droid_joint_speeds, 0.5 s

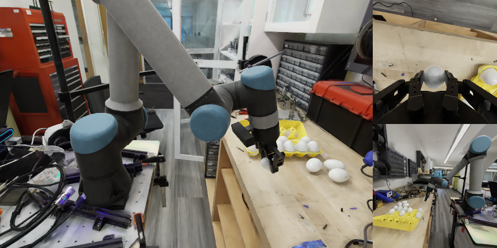R joints -198 -83 132 -157 -81 154, 506 16 85, 33 6 -94, -16 99 0, 42. Camera 223 -465 455, 4 90 -44, 100 -4 2

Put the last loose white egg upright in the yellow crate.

[0.50, 0.63, -1.26, 1.76, -0.26, 0.64, 0.65]
